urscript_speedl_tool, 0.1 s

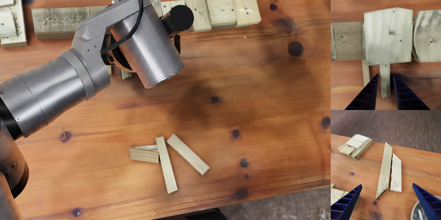R 422 656 418, -33 61 72, 91 -1 42, 103. L 56 829 243, -2 97 25, 99 0 10, 33. Camera 844, 16 98 15, 99 -16 0

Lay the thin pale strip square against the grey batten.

speedl(in_tool([0.000, 0.000, 0.000, 0.00, 0.00, 0.00]), a=5) # right
rq_move(0) # right
speedl(in_tool([0.002, 0.005, -0.106, 0.00, 0.00, 0.00]), a=5) # left
rq_move(171) # left
